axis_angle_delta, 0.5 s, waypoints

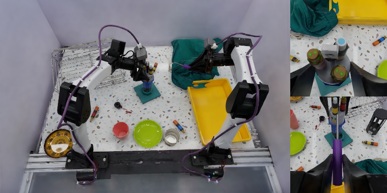R 363 -199 271, 13 97 -21, 99 -13 1, 17. L 385 1 198, 3 -93 -38, -100 -6 6, 60. Camera -178 23 961, 49 -1 -87, -3 -100 0

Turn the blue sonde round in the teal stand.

right position: 0.0 -0.6 -0.2; rotation: 0.67 0.63 0.40 0.9; gripper: 0.0
left position: 1.2 0.5 1.1; rotation: 0.06 -0.06 1.00 25.7; gripper: 1.9
